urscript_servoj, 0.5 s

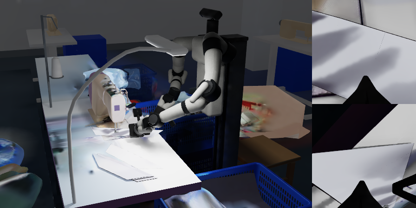R joints 6 46 -60 -134 -107 19 -66, 329 -2 15, 56 11 -82, 52 73 45, 0. L joints -32 39 -59 -83 16 -7 -49, 408 19 15, -6 -79 -60, -100 8 -1, 0. Camera 896 1710 819, -31 -89 -34, -94 33 0
servoj([0.1033, 0.8026, -1.0441, -2.3445, -1.8655, 0.3315, -1.1601]) # right
rq_move(255) # right
servoj([-0.5602, 0.6844, -1.0288, -1.4506, 0.2738, -0.1242, -0.8532]) # left
rq_move(255) # left

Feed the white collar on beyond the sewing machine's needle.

servoj([0.0005, 0.8991, -0.9749, -2.3305, -1.6575, 0.1245, -0.9988]) # right
servoj([-0.5329, 0.7635, -1.0617, -1.5766, 0.3623, -0.0042, -0.6284]) # left
